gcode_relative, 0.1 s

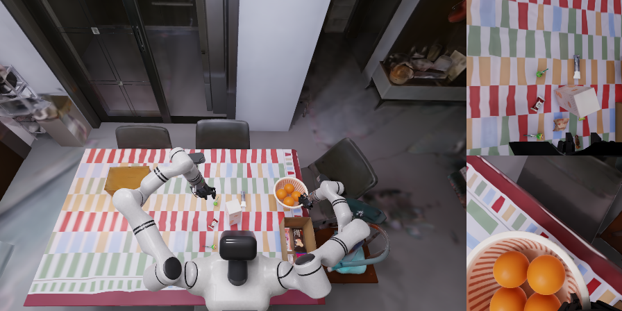R 397 -366 110, 16 17 -97, -71 -67 -23, 5. L 333 118 358, 0 -25 -97, 0 -97 25, 30. Camera -111 26 1373, 55 -1 -84, 0 -100 1

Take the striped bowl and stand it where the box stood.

T1 G91 G1 X0.8 Y0.3 Z12.6 A0.1 B-0.2 C0.1 S0.0
T2 G91 G1 X0.0 Y0.0 Z0.0 A0.0 B0.0 C0.0 S29.3
